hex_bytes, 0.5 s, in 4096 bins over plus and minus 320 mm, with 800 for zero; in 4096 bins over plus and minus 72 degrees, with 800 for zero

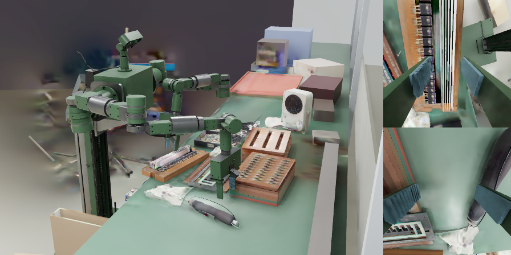R 133 764 1392, 4 100 -3, -56 0 -83, 86. L -93 744 1777, -12 98 -16, -79 0 61, 47. Camera 832, 0 34 94, 100 0 0

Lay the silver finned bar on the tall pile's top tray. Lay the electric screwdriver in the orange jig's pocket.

89BA6E8067F580091A0008028037FF7FF801802765
